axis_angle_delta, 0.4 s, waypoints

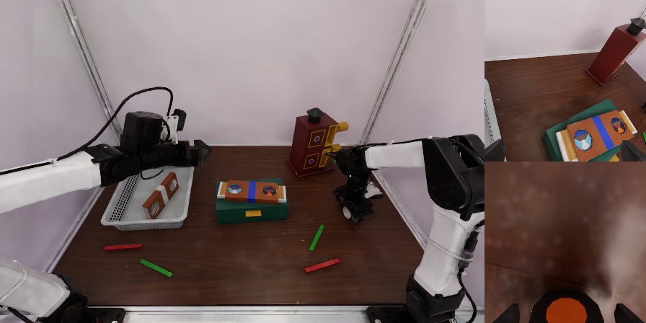R 323 -362 21, 1 -14 -99, -96 -27 3, 76. L 356 143 266, 74 -52 -42, -43 -85 29, 94. Camera -176 10 659, 77 0 -63, 0 -100 0

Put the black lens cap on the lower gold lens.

right position: 0.4 -0.4 0.7; rotation: -0.45 -0.89 -0.12 2.8; gripper: 7.6
left position: 0.0 0.0 0.0
